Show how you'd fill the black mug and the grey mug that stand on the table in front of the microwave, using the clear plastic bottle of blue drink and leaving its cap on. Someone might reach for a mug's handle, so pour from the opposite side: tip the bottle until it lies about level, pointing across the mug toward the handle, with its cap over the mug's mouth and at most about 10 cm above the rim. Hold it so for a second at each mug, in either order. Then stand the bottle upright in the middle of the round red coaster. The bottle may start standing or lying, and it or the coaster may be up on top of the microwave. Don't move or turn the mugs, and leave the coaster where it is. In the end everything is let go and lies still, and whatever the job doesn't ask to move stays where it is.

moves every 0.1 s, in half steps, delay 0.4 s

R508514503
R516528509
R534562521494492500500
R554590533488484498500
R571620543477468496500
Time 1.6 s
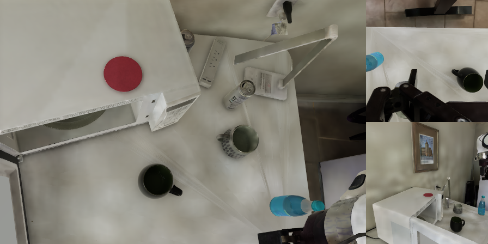C570 R579633232499598481400498497088e561569127

R581638552469458493500
R580640557461450489500
R577634560459444488500
R574620563457442485500
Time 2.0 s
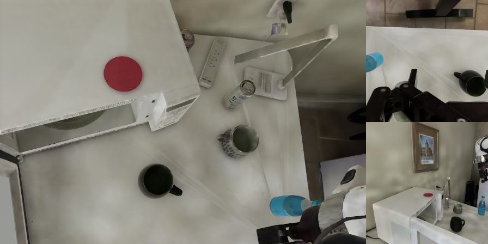C570 R583641234499598478400498494088e562569132

R572608564459440482500
R570602563461440479500
R567598562463440476500
R567596560464440473500
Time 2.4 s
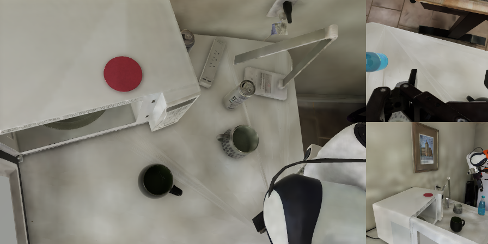C570 R593662238510592461404498471088e562569151

R568596557466440473500
R571600556469442469500
R575604554470442467500
R577604549474446467500
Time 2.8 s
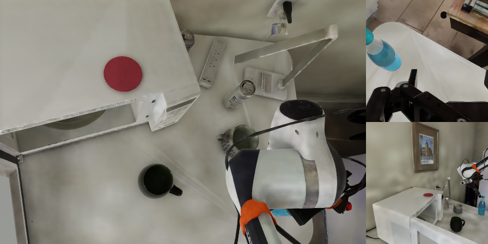C570 R603679245533580450417499444088e562575171

R577604543478450470500
R571592532484460476500
R566578521491470482500
R553554514497482488500
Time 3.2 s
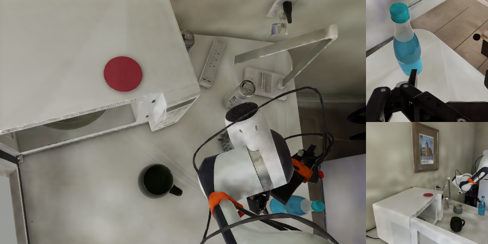C570 R613694251559564451436500423088e560582185

R540534510502490493500
R524516508504496494500
R514504509507498495500
R508498510507498497500
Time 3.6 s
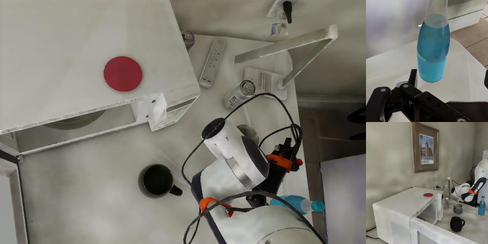C570 R623709255575552458453497412088e559591196

R506498510507498497500
R506498510506498498500
R507498508506498498500
R505498507
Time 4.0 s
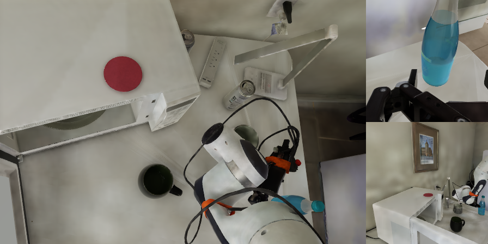C570 R626712254577550460455497411088e559593198

R503498503
hold
hold
hold
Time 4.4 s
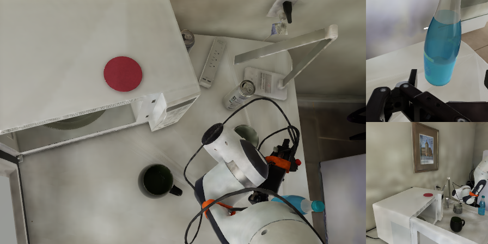C570 R627712255577550461456498410088e559593198

hold
R510504492
R518510486
R545526472
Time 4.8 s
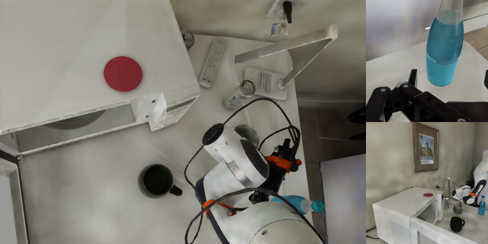C570 R627712256578550462456499410088e559593198

R566540459
R580552451
R588560450
R574556458
R560550468
R541538479
